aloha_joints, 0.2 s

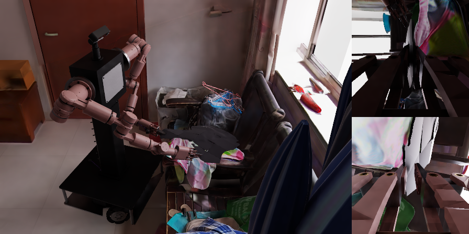R joints -31 102 -9 -11 43 -12 -44, 585 5 305, 61 64 -47, 33 34 88, 12. L joints -67 -112 144 -44 132 79 -44, 300 130 306, 98 -17 -9, -9 1 -100, 9. Camera 939 -1419 1594, -28 78 -56, 94 34 0
[-1.165, -1.959, 2.520, -0.765, 2.309, 1.387, -0.772, 0.11, -0.542, 1.788, -0.164, -0.195, 0.746, -0.201, -0.769, 0.15]

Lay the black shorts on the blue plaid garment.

[-1.128, -1.934, 2.546, -0.880, 2.300, 1.346, -0.695, 0.00, -0.589, 1.685, -0.003, -0.315, 0.848, -0.249, -1.044, 0.00]
